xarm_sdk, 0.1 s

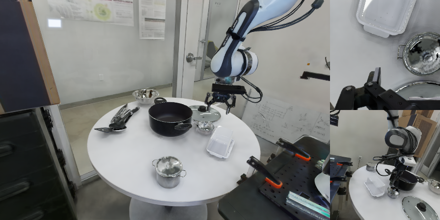R 505 -103 127, 0 2 -100, 72 70 1, 81. Camera 45 542 509, 74 -51 -45, -55 -83 2
arm.set_servo_cartesian([504.6, -103.5, 126.8, 179.3, -1.0, 134.1])
arm.set_gripper_position(844)

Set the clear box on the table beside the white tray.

arm.set_servo_cartesian([470.0, -85.2, 131.2, 179.4, -0.4, 127.0])
arm.set_gripper_position(845)
